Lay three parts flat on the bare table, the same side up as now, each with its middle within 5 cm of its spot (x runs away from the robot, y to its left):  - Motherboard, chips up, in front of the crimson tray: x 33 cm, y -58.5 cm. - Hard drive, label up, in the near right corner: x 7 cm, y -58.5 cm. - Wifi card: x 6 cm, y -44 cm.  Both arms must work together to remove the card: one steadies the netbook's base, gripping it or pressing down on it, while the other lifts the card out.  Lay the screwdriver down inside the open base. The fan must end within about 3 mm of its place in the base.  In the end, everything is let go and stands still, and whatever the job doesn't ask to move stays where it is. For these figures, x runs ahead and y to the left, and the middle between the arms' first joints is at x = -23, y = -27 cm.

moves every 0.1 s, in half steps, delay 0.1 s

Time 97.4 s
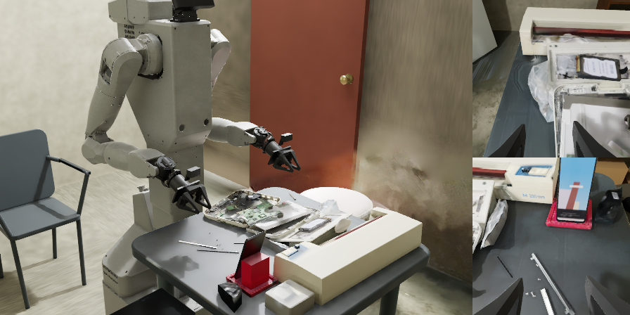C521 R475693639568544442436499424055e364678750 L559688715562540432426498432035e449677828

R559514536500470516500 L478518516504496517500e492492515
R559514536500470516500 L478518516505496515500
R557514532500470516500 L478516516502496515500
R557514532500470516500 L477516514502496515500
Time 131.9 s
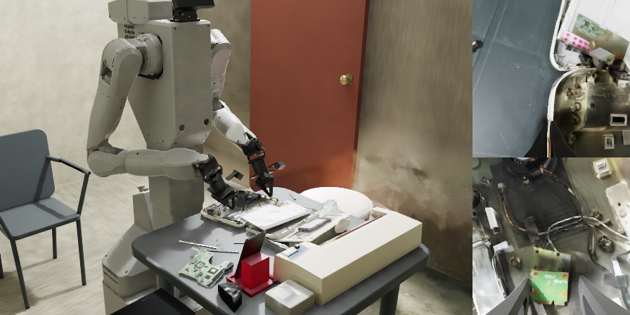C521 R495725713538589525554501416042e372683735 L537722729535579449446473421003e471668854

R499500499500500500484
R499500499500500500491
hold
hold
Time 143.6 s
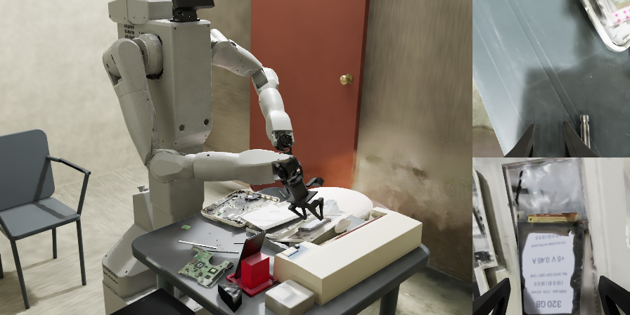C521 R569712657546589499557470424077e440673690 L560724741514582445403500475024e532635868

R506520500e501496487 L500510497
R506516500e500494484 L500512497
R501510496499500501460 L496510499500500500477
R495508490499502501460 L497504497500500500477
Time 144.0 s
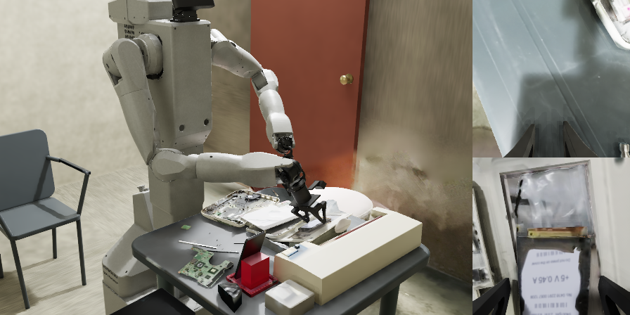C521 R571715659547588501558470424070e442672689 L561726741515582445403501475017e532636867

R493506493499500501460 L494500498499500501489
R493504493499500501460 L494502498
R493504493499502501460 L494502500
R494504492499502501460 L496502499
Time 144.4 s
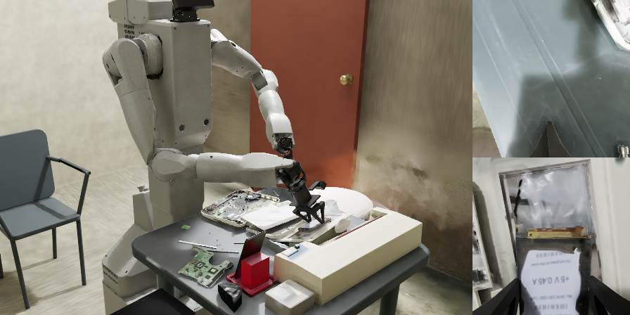C521 R571715659547588502558470424059e442672689 L561726740515582444403501475000e532637867

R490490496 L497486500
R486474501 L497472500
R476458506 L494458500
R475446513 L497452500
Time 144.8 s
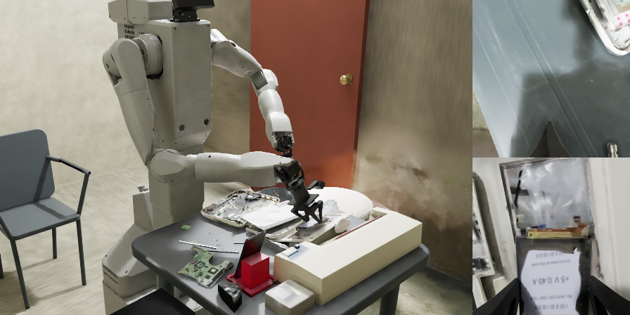C521 R569712657546589500557471423059e440672688 L560723740514581444403500475000e532636868

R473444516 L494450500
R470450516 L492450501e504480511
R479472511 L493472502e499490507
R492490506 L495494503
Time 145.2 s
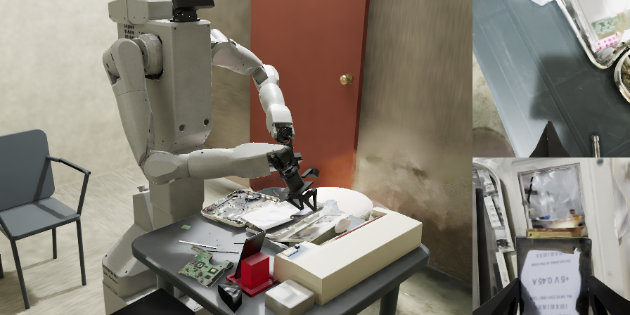C521 R564702659547588500557470423059e435673685 L560713739515581444403501475000e533631870

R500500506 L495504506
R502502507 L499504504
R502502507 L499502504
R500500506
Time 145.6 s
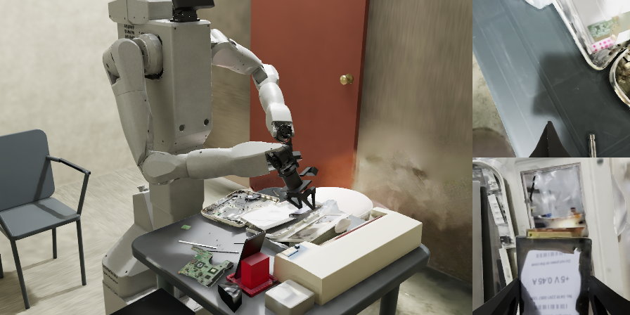C521 R563702659547588500557470424059e434674685 L559712739515581444403500476000e533631870

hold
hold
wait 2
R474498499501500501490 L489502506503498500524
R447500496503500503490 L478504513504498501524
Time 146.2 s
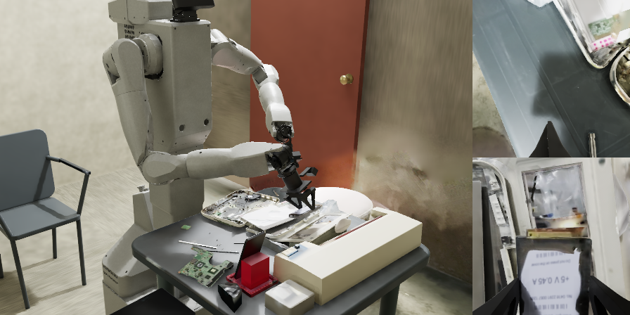C521 R563702660547588500557470424059e433674685 L559713739515582445403501475002e533631870

R426504493504502504490 L464506516504500504519
R418512487503504505490 L462506519504498504500
R418508487503502505490e438520510 L464506519504498501500
R421502489503502505490e443518513 L462506519504498501500
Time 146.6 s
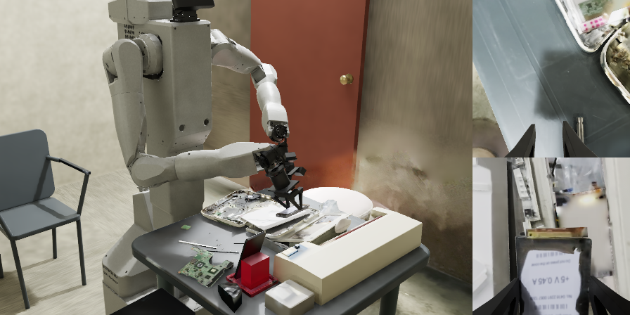C521 R548702659544590503558475422059e422677684 L553714743515584448404501474023e531630872

R424504492 L462506519506498502500e501486508
R425504500503500505490 L462506519506498502500e503484508
R419506495505500507490 L464504516
R420504485503502505490e438510507 L468502515504500501500
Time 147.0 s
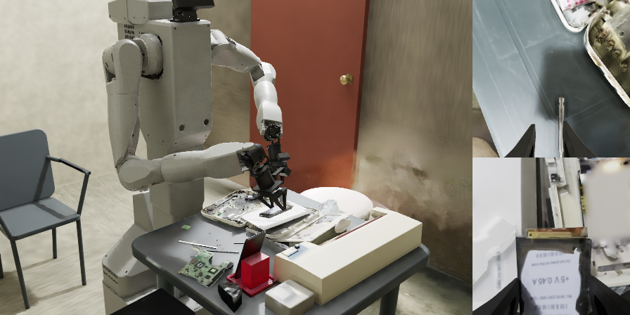C521 R535702659541591504558477422059e412680685 L547715747515586451404501472023e530628874

R421502484e438508510 L478502510
R422504495502502504490 L492500503e515486498
R422508501505500507490 Le522484496
R422506495505500507490
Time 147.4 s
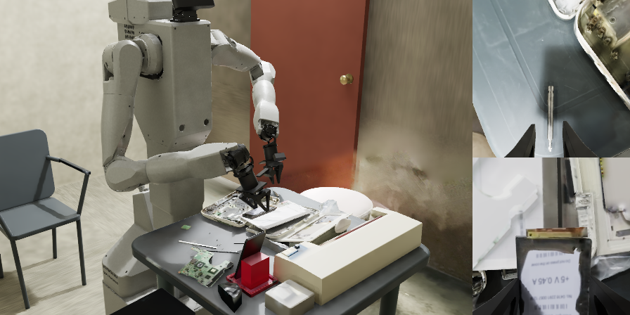C521 R521702658539592505558480421059e400681686 L543716749514587453404500471023e530627875

R421502486502502504490 L507494495
R421502489502502504490 L505494494
R419506495503502505490 L501498496
R420510496505502507490 L500498497e519486493
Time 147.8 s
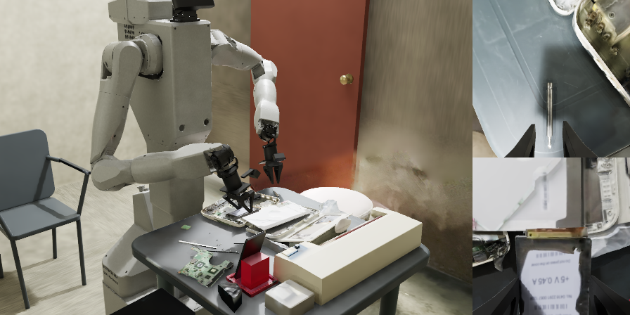C521 R507702656537593507557483420059e388680686 L543716749514587453404500472023e532625874

R420508494503502505490 Le522484493
R422508492503500505490
R420510494503500505490
R422512495503500505490
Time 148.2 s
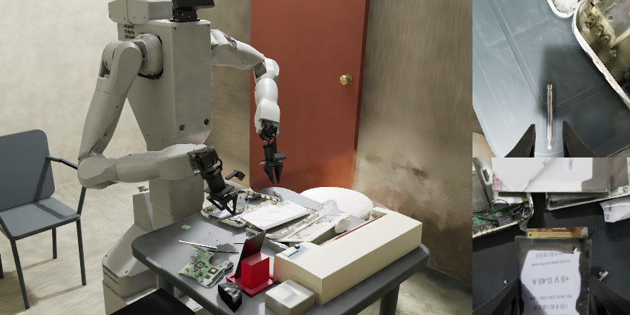C521 R492703655534594509556487418059e375678686 L543716749514587453404500472023e534624874

R420512496503500505490e425474495
R420514496503500505490e423470493
R419514489502502507490 Le515488495
R420516488502502507490 Le518488495
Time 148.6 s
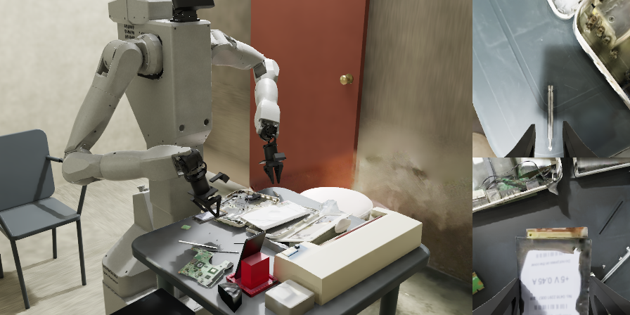C521 R478705655531594512556492418059e362674687 L543716749514587453404501472023e534624873

R422516498503500505490
R422518501504500504490
R422518498503500505490e429462502
R422518498505500507490e430458497
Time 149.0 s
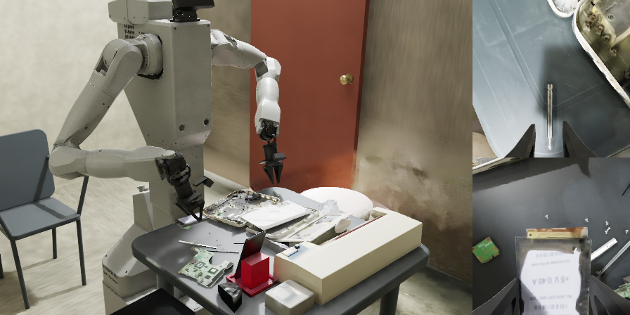C521 R462709653529595513555495417059e348669690 L543716749514587453404501472023e536622873

R417514494503500508490
R420514491
R422518501503500505490 Le512490495
R422522503506500505490 Le512490495
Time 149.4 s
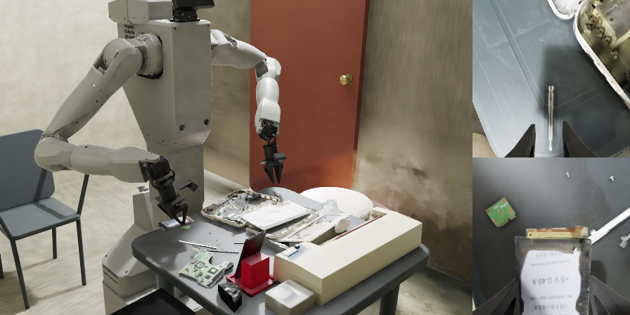C521 R449710652526596514555498416059e338663691 L543716749515587453404501472023e537622873

R429528499503500505490
R439532497503500505490e460470512
R455528503e472478507
R470528498
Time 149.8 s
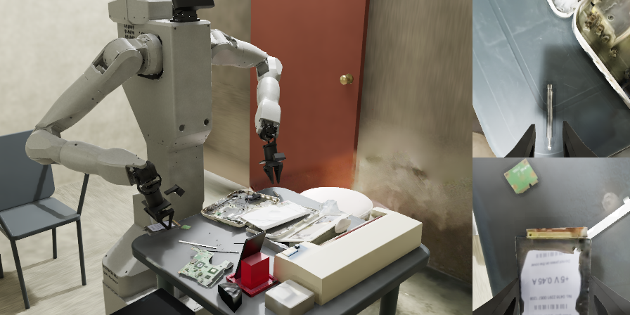C521 R436716653523596518555502416059e330658695 L543716749514587453404500472023e538621872

R484530494
R489530498
R491524498
R493522502 Le511492496
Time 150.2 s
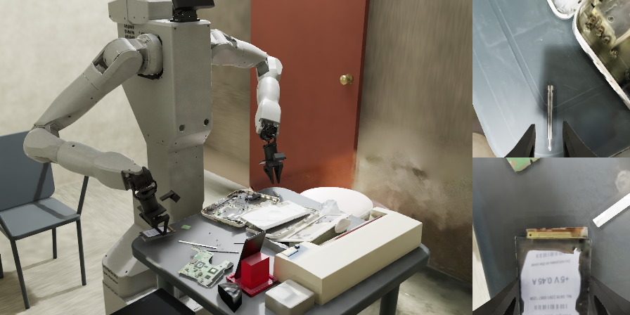C521 R434720651523596517555501416059e328657696 L543716749514587453404501472023e538621872

R497514503 Le512492495
R499512501
R497514500
R500516500
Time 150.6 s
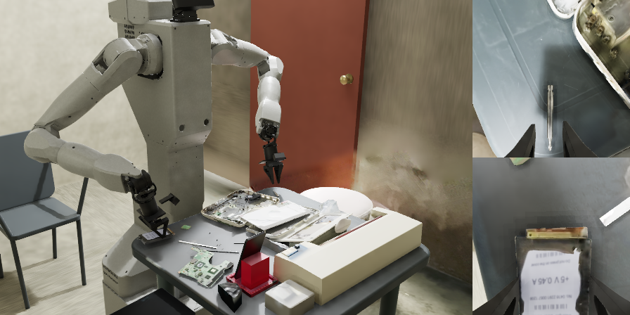C521 R433722651523596517555502416059e328657697 L543716749514587453404501472023e539620872

R500518500
R500512500
R500504497
hold
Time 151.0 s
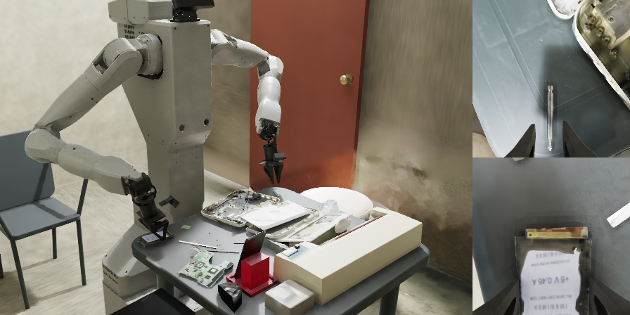C521 R433724652523596518555502416059e329658697 L543716749514587453404501472023e539620872

hold
hold
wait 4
R500502500500500500518 L499522499
R500502500499500501518 L499544499
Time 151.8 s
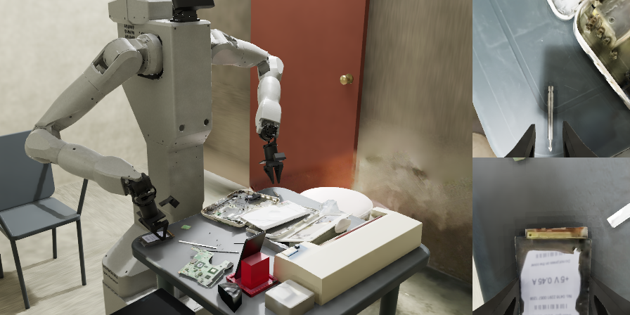C521 R433724652523596518555503416059e329658697 L543716749514587453404501472023e539621872

R500478500500500500517 L500552497
R500450503 L501544496
R500434497500500500505 L504528496
R500432497 L505518497
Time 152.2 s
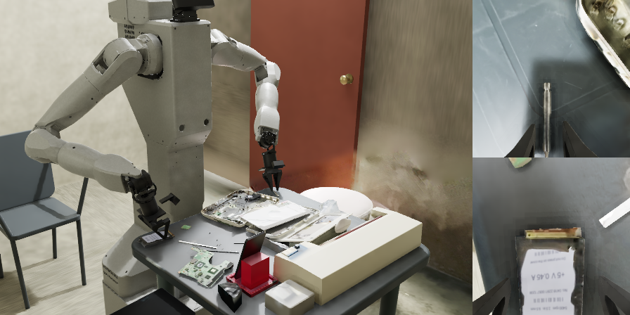C521 R434720651523596517554502416077e328658697 L543725749514587453404501472023e535627871

R504434496 L503512497
R508434491 L500512497
R510434485 L499508499497500500477
R513430479 L497506500499500501477
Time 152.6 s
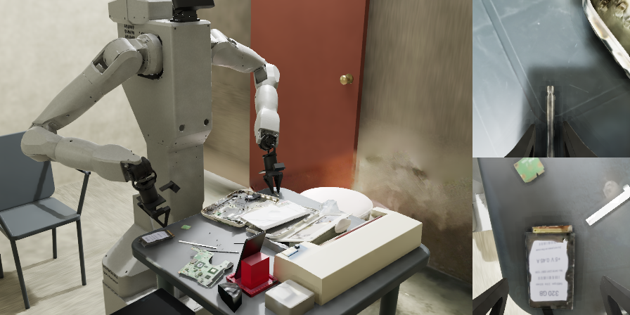C521 R434708651523596518554503416080e327655692 L544727748515587452404501472017e535629870

R514432481e492468445 L496506504501500501490
R512436484e491462441 L497506503501500501495
R505458486 L496492504501502501495
R501482496 L496478504501502501495
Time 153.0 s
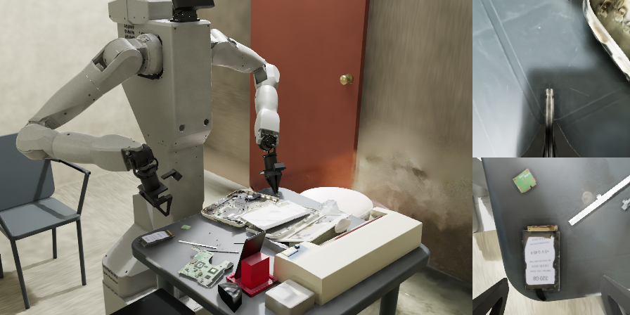C521 R437697647523596518554502416080e327650684 L544727748515586452404501472006e535629870

R500496503 L495466503
R499498504e489478482 L499460499e506480508
R498498506e489476479 L497468500e502484507
R493498502 L495484503
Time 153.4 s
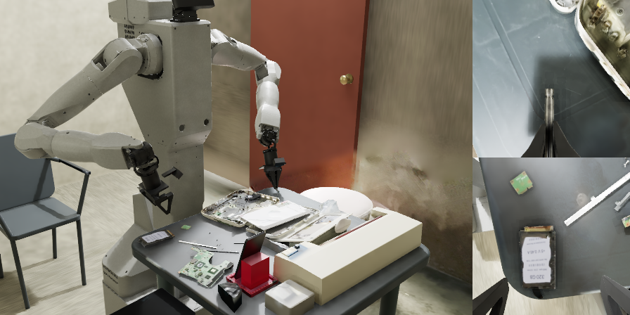C521 R438696647524595518554502416080e326649682 L544720747515586452404501472006e536626871

R497496497 L490490505
R500498503 L496486502
R502500504 L497482500
Re494484489 L501482499
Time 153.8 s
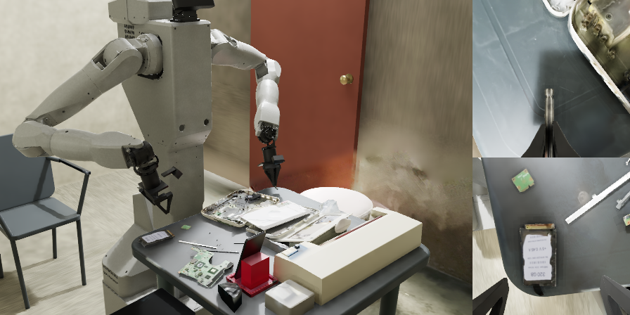C521 R437695647523596518555502416080e325647680 L542717747514587452404500472006e537624872

Re492484488 L500484500
L497484500
L497488500
L499494501
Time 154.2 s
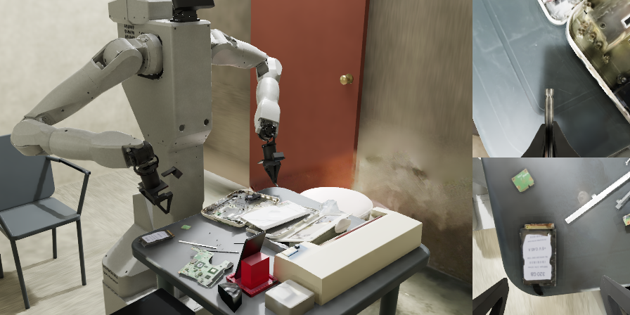C521 R437695646523596517555502416080e325645679 L542714747514586452404500472006e538622872

hold
hold
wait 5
L491498486500514500495
L480498472500530500495
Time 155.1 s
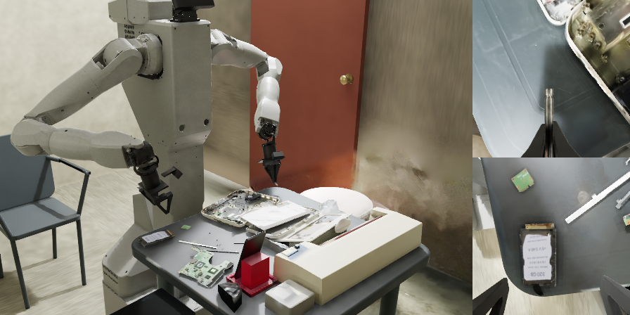C521 R437695646523596517555502416080e325645679 L541714747513587452404500474006e538622872

L479492457499538499495
L490488451497538495495
L490490451498538496495
L487490451497540497495
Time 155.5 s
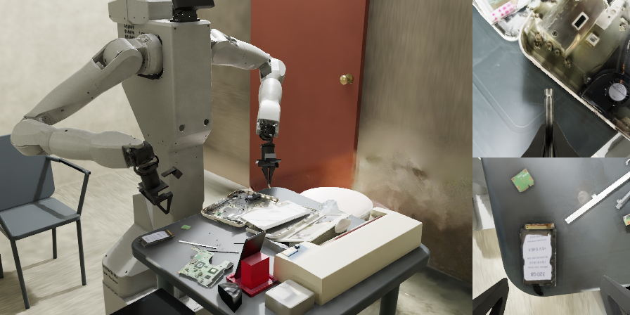C521 R437695646523596517555502416080e325645679 L535714741500587451400500499006e542624867

L486490450497540497495
L485490447497542497495
L481490443499542499495
L476490439499544499495e525538445
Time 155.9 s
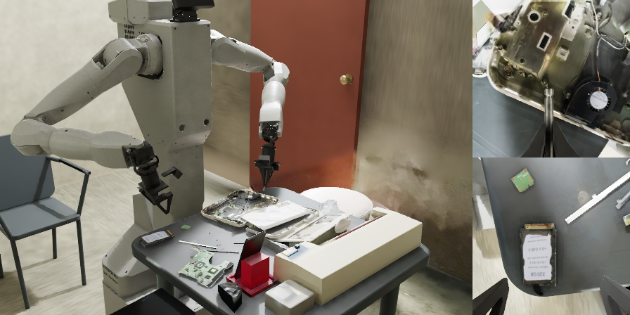C521 R437695646523596517555502416080e325645679 L530713734487587453403500525006e546627861

L476494436497546497495e527540439
L475498438497550497495e527542433
L478510440497550497495e523546432
L479520439497546497495e516550431
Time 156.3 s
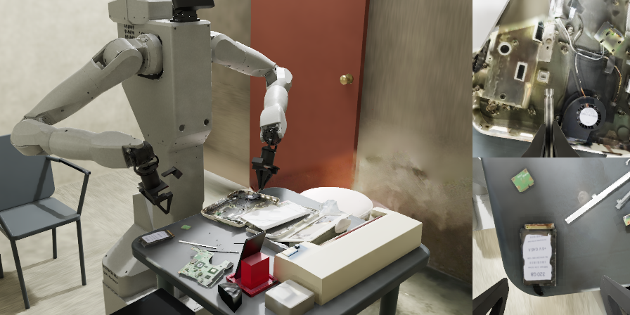C521 R437695646523596517555502416080e325645679 L525714727475587458413499550006e549634853

L487530451497530497495e506548444
L495532463497516500495e499538462
L499526477
L497524492
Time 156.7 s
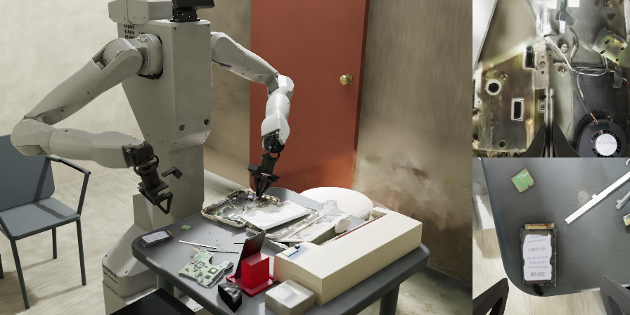C521 R437695646523596517555502416080e325645679 L523719721471587460420501561006e550640846

L494522498
L496512496
L494510495
L497514497
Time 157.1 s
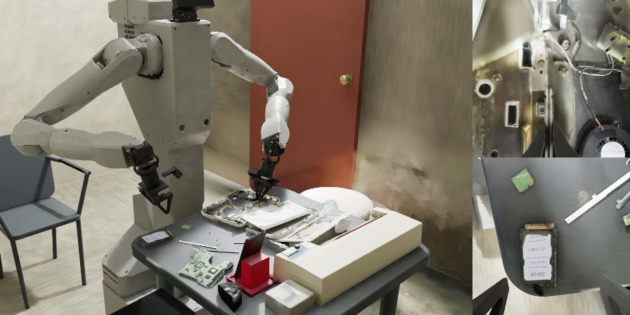C521 R437695646523596517555502416080e325645679 L523722721470587461420500561006e549642845

L499518499
L497516497
L497510497
L497506497
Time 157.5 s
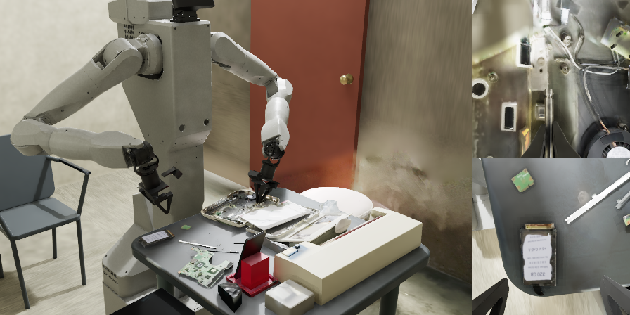C521 R437695646523596517555502416080e325645679 L523725721470587461421500561006e549643845

L496504499
L496504499
L496504499
L496504499
L496504499
L497504500
L497504500
L497504500
L496504502
L499502501
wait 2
L499502501500498500514
L499502501500498500508
L500502500500500500506
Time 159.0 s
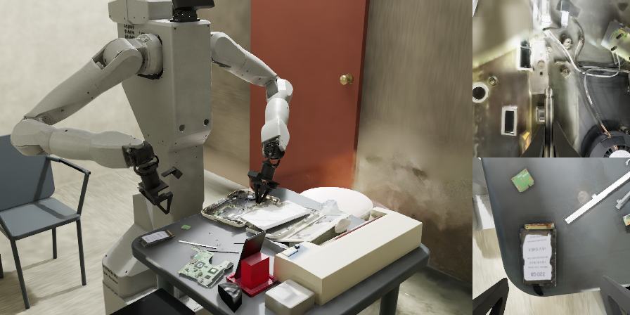C521 R437695646523596517555502416080e325645679 L523725720469587461421500561010e549643844

hold
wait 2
L503476500
L503448500
L511428502500500497540
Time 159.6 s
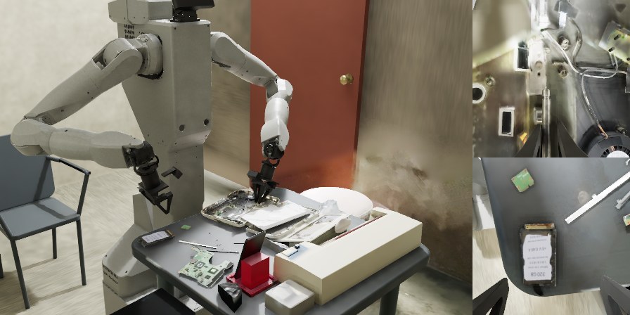C521 R437695646523596517555502416080e325645679 L522724720469587461421499561014e549642845

L524422506499500499540
L541428514500500497540
L547432520500500497534
L550436522500500497523
